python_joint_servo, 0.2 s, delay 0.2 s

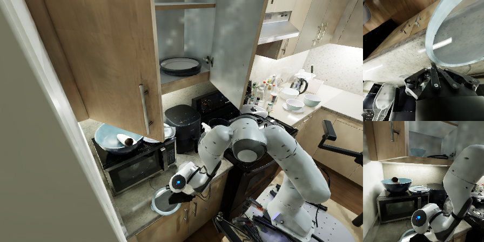R joints 39 44 -7 -111 -65 153 127, 545 290 22, 43 -29 -86, 54 84 -1, 0. Camera 0 730 1061, 60 -55 -58, -67 -74 0
arm.servo_j([0.684, 0.774, -0.118, -1.934, -1.130, 2.676, 2.222])
arm.gripper.move(0.000)

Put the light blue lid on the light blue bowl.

arm.servo_j([0.693, 0.794, -0.106, -1.912, -1.111, 2.667, 2.240])
